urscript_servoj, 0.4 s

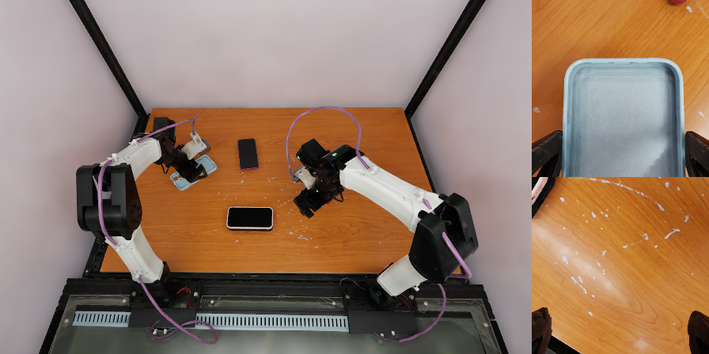R joints 36 91 71 -64 -1 -4, 243 -127 124, 7 8 -99, 64 -77 -1, 85. L joints 1 106 73 -41 20 47, 399 259 78, 28 -34 -90, -75 -66 2, 75. Camera -115 2 857, 52 2 -85, 1 -100 -2
servoj([0.6223, 1.5893, 1.2478, -1.1221, -0.0136, -0.0655]) # right
rq_move(10) # right
servoj([0.0181, 1.8428, 1.2750, -0.7081, 0.3572, 0.8192]) # left
rq_move(38) # left

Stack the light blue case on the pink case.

servoj([0.5794, 1.5627, 1.1977, -1.0826, 0.0024, -0.0037]) # right
rq_move(0) # right
servoj([-0.2449, 1.6444, 1.0269, -0.7302, 0.4500, 1.0603]) # left
rq_move(71) # left
